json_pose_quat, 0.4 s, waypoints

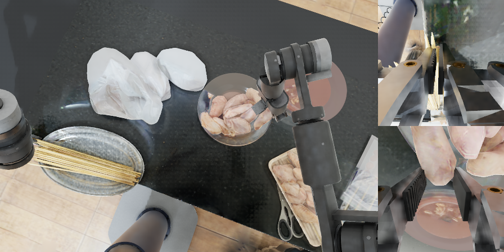R 632 -258 58, 10 -28 -96, 65 75 -15, 31. L 301 392 24, 3 -53 -85, 100 6 0, 3. Camera 371 -88 832, 16 6 -99, 35 -94 0
{"right": {"position": [0.632, -0.258, 0.058], "rotation": [0.094, 0.336, 0.930, -0.116], "gripper": 0.031}, "left": {"position": [0.301, 0.392, 0.024], "rotation": [0.201, 0.660, 0.699, -0.188], "gripper": 0.003}}

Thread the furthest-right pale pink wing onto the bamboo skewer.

{"right": {"position": [0.633, -0.256, 0.094], "rotation": [0.095, 0.337, 0.930, -0.112], "gripper": 0.019}, "left": {"gripper": 0.000}}
